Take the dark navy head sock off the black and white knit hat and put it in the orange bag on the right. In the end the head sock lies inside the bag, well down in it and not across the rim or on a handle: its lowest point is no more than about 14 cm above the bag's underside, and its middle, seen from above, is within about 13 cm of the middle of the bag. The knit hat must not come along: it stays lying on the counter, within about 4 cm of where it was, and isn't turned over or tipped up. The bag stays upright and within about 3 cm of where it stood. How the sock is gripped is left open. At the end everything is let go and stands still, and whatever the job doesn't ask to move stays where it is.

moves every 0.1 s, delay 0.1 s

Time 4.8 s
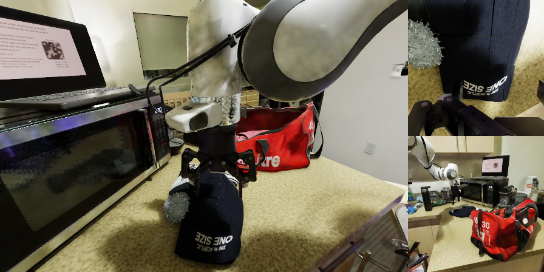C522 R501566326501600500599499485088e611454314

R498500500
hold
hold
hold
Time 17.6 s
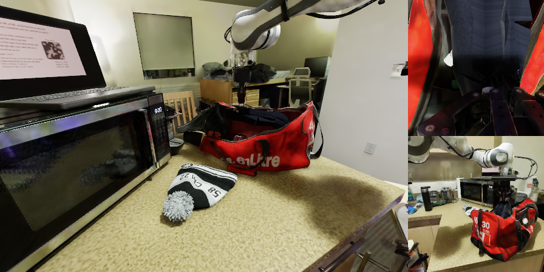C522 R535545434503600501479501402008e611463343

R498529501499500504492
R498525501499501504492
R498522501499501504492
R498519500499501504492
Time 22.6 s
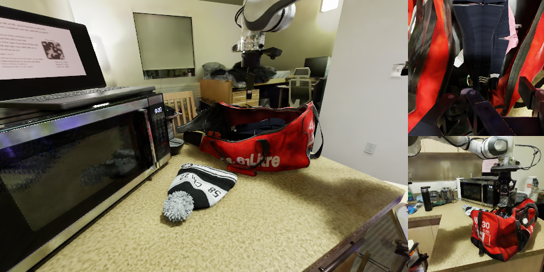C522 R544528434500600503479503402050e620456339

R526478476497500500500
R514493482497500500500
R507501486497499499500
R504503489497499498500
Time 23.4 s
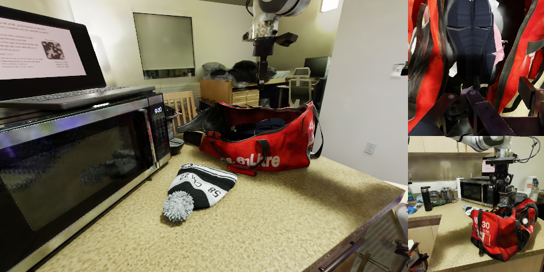C522 R552521428500600500479500402050e627451334

R501497499
R500498500
hold
hold
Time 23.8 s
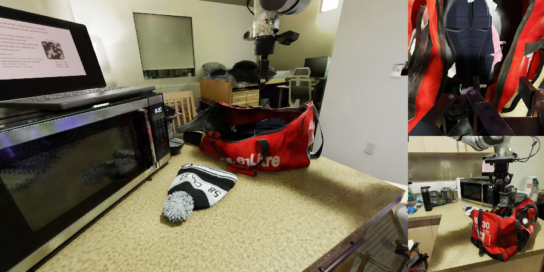C522 R553520427500600500479500402050e628450334

hold
hold
hold
hold
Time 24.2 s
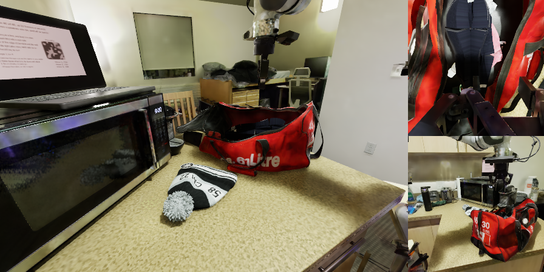C522 R553520427500600500479500402050e628450334

hold
hold
hold
hold
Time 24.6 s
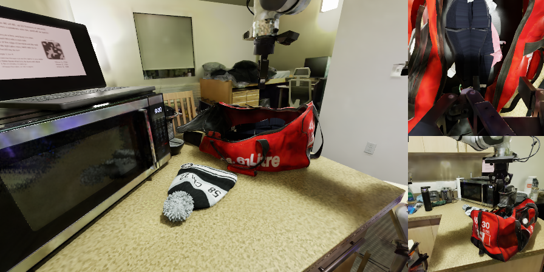C522 R552520427500600500479500402050e628450334

hold
hold
hold
hold
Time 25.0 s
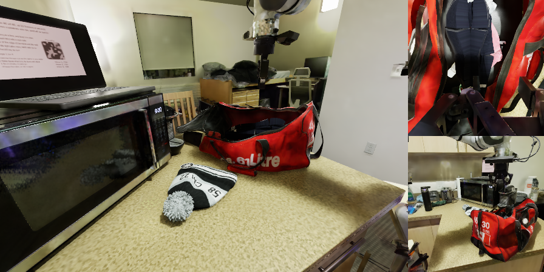C522 R553520427500600500479500402050e628450334

done
